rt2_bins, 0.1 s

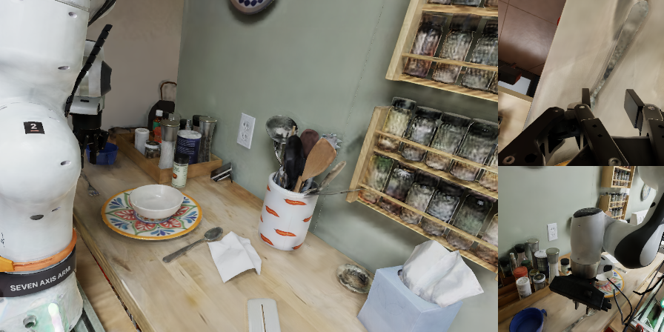R 210 413 75, -2 1 -100, 93 36 -2, 40. Camera -86 -514 513, 68 63 -38, 72 -67 18

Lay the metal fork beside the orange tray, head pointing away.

0 128 128 128 128 128 128 141
